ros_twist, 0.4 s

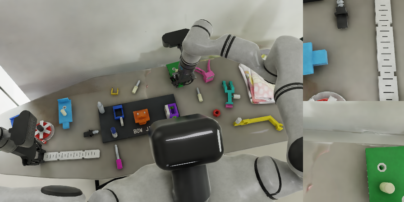R 435 -127 32, 17 1 -98, 10 -100 0, 20. L 259 402 16, -4 -26 -97, -99 14 0, 27. Camera -61 85 870, 47 -9 -88, -20 -98 0

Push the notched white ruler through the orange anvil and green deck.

right_twist: {linear: {x: 0.000, y: 0.000, z: 0.000}, angular: {x: 0.00, y: 0.00, z: 0.00}}
right_gripper: {position: 0.000}
left_twist: {linear: {x: 0.032, y: -0.020, z: 0.113}, angular: {x: 0.01, y: -0.01, z: 0.02}}
left_gripper: {position: 0.000}
